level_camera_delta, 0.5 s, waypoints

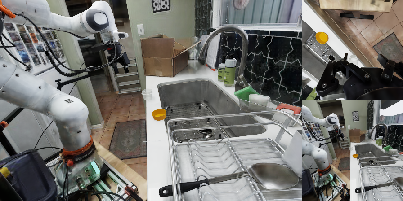R -192 218 836, 11 99 -5, -75 12 65, 88. Camera 676, -6 44 90, 99 13 0

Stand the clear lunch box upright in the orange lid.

R614616574506498513500
